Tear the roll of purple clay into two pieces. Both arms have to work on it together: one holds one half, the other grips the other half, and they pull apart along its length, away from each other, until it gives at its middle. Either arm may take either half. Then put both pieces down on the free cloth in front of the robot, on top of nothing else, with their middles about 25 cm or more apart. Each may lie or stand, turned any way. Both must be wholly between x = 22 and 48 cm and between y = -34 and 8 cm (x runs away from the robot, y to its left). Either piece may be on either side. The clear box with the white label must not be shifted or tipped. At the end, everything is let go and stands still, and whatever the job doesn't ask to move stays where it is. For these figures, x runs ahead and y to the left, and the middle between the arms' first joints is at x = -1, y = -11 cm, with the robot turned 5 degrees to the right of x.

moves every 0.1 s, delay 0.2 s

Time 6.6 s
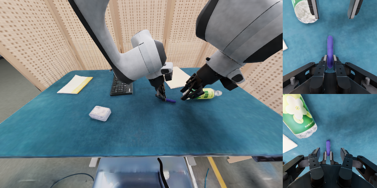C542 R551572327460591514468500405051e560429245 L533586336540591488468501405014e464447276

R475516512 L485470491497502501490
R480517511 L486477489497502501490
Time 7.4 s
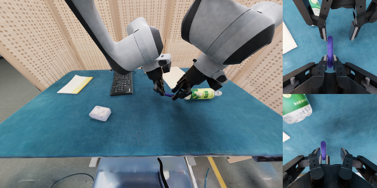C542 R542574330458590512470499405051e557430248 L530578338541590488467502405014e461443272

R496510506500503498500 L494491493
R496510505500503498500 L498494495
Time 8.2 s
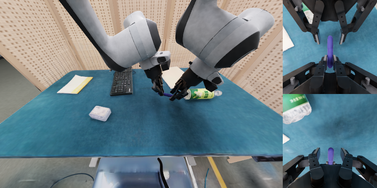C542 R540577331460591513467499406051e556432251 L528575335540591486467500405013e459440270

R501497500 L501503503
R501498499 L502503503
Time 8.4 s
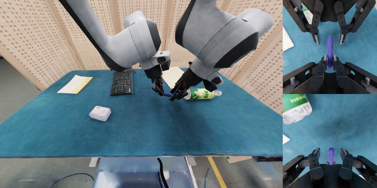C542 R540577331460591513467499406051e555432251 L528575335540591486468500405013e459440270

R501498499 L502503502
R501498499 L502503502
R501498499 L502503503
R501498499 L502502503
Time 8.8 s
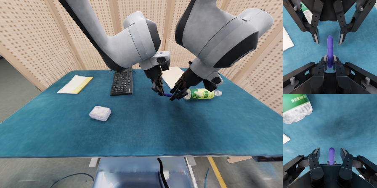C542 R540577331460591513467500406051e555432251 L528575335540591486468499405013e459440270

R501498499 L502501504
R501498499 L502500503
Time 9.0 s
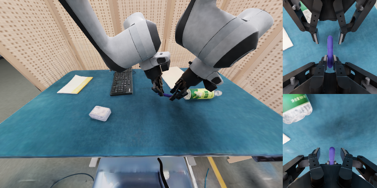C542 R540577331460591513467500406051e555432251 L528575334540591485468499405013e459440270

R501498499 L501500503
R501498499
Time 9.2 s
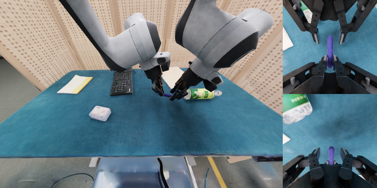C542 R540577332460591513467500406051e555432251 L528575335540590485468499405013e459441270

R501498499
R501499498
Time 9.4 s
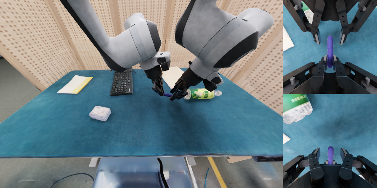C542 R540577332460591514467500406051e556432251 L528575335540590486468499405013e459441270

R501499498
R500500497
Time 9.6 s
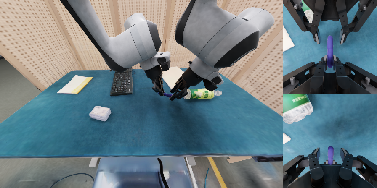C542 R541577332460591514467500406051e556432251 L528575335540590486468499405013e459441270

R500500497
R500500498
hold
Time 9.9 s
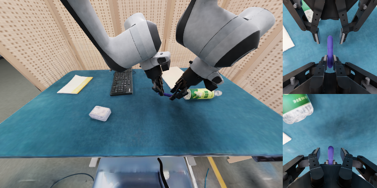C542 R541577332460591514467500406051e556432251 L528575335540590486468500405013e459441270

hold
hold
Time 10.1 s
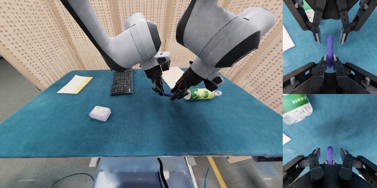C542 R541577331460591514467500406051e556432251 L528575336540590486468500405013e459441271

R499500499500499500460
R500500499500499500460
R500500499500499500460
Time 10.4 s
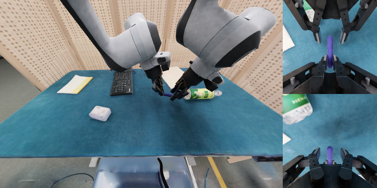C542 R541577331460591514467500406049e556432251 L528575336540590486468500405013e459441271

R499500500500499500463
R499500500500499500473
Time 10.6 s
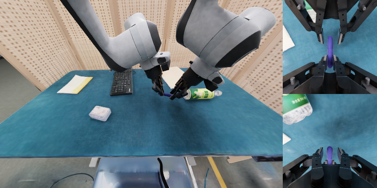C542 R541577331460591514467500406032e556432251 L528575336540590486468500405013e459441271

R499501499500499500482
R499501499500499500485 L499499500
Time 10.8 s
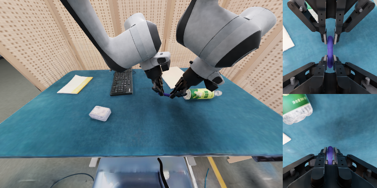C542 R541576331460591514467500406016e556432251 L528576335540591486468500405013e459441271

R499501499500499500485
R500501499500499500485 L497499501
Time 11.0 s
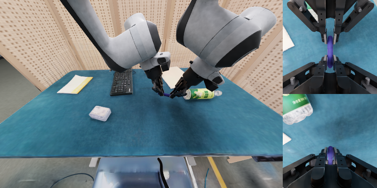C542 R541576331460591514467500406015e556432251 L528576335540591486467500405013e459441271

R501501498 L495499501
R503501498 L492499502
R504501497 L489499503
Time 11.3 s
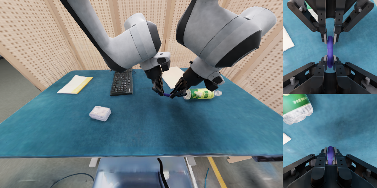C542 R541576331460591514467500406015e556432251 L528576335540591486467500405013e459441271

R506501497 L486499504
R508501496 L482499505
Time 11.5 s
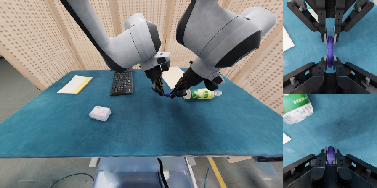C542 R541576331460591514467500406015e556432251 L528576336540591486467500406013e459441271

R510501495 L479499506
R510499496 L479499504
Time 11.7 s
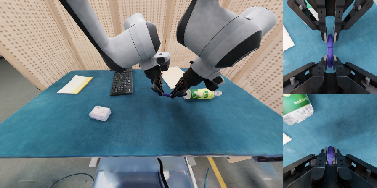C542 R541577331460591514467500405015e556432251 L527576336540591486467500406013e459441271

R510498498 L481499500
R510497499 L484498498
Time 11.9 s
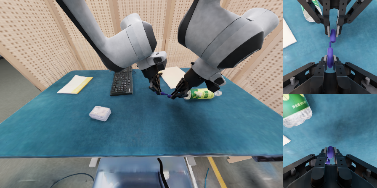C542 R542577330460591513468500405015e556432251 L524576338540591487468501405013e458441271

R508497500 L487498496
R507498500 L490497495
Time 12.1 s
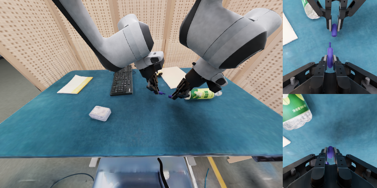C542 R544577330460591513468500405015e557432251 L522576340540591488468501405013e457441272

R505498501 L493496494
R504498501 L495496493
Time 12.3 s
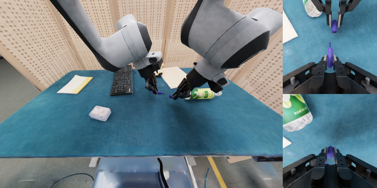C542 R544577329460591513468500405015e557431250 L520576340540591488468501405013e456441272

R503498501 L496496492
R503498501 L496496492
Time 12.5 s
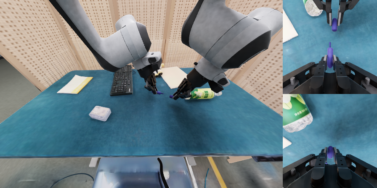C542 R545577329460591513468500405015e557431250 L520577340540591488468501405013e456441272

R503498501 L496496492
R502499501 L496495493
L497495495
L498495496
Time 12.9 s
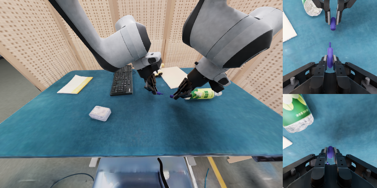C542 R545577329460591514467500405015e557431250 L520577340540591487468501405013e456441272

L499496497
L500498498
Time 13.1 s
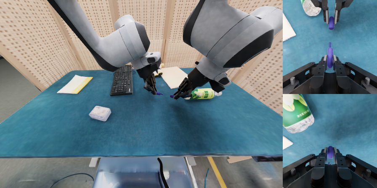C542 R546577330460591514467500405015e557431250 L519576339540590486468500405013e456440271

hold
hold
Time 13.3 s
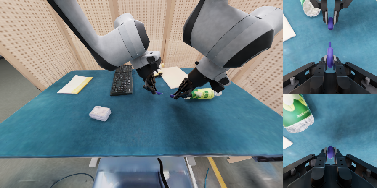C542 R546577330460591514467500405015e557431250 L519575339540590486468500405013e455440271

L501502501
L501502501
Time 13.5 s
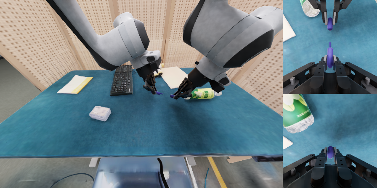C542 R546577330460591514467500405015e557431250 L519575338540590486467500405013e455440270

L501501501
L501501501
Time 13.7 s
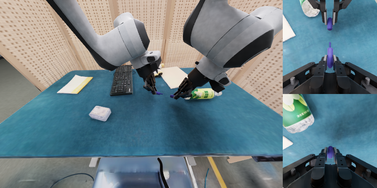C542 R546577330460591514467500405015e557431250 L519575338540591486467500406013e455440270

L501501501
L501501501
L501501501
R499499496 L493500500
R499497492 L485499498
R497495480 L465498494
R496492470 L448495490
R494493457 L430493485
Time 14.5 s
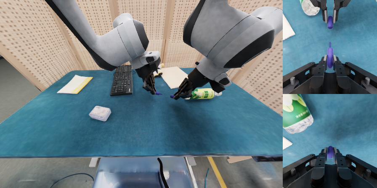C542 R546577329460591513468500405015e557431249 L517576338540591486467500405013e455439270

R492495449 L421491482
R493504454 L417491479
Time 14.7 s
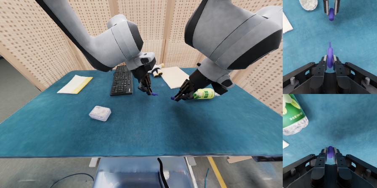C542 R545577324460591512468499405015e558430247 L510576338539591486468500405013e453438269

R495514462502502499490 L418493478
R498520477502502498490 L431503479
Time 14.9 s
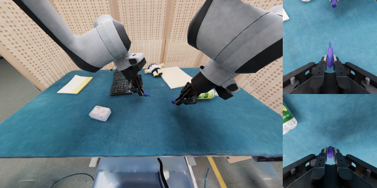C542 R544576317459590511469498405015e558428244 L497576336539591486468499405013e449436267

R500523488502502497490 L444513481
R501523496501501497490 L466520486
